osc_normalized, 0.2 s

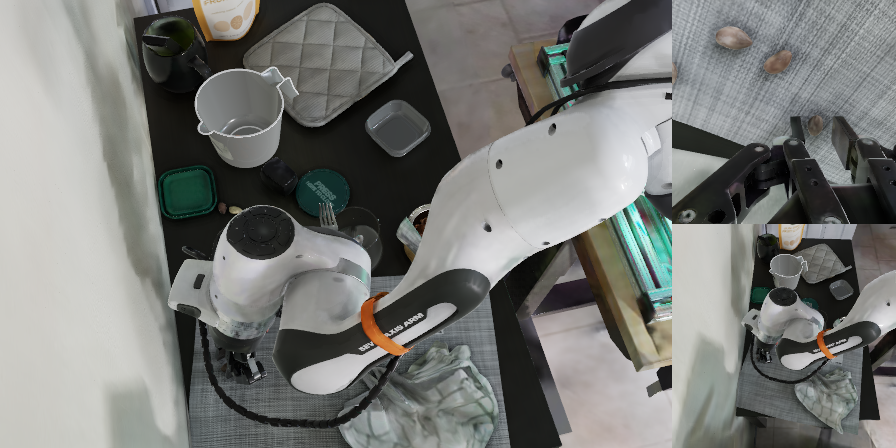R 704 201 23, 26 11 -96, -33 94 1, 28. Camera 607 496 1039, -9 -42 -90, -98 20 0

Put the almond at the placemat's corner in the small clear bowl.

[-0.010, -0.005, 0.000, 0.000, 0.000, 0.005, 0.36]
